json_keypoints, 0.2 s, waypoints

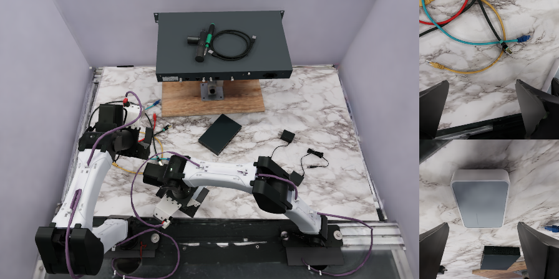R 148 101 63, 0 0 -100, 53 85 0, 90. L 260 278 167, 54 -14 -83, -25 -97 1, 90. Camera -156 40 965, 49 -1 -87, -2 -100 0
{"right": {"points": [147.9, 101.3, 183.3, 119.4, 54.8, 63.1, 177.2, 148.1, 63.5]}, "left": {"points": [196.1, 295.3, 266.8, 246.9, 225.2, 167.2, 273.8, 331.7, 166.6]}}

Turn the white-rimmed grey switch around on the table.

{"right": {"points": [146.3, 101.2, 182.2, 117.2, 53.7, 62.6, 175.2, 147.0, 61.9]}, "left": {"points": [195.5, 295.5, 265.6, 247.0, 225.2, 166.6, 273.6, 331.7, 165.6]}}
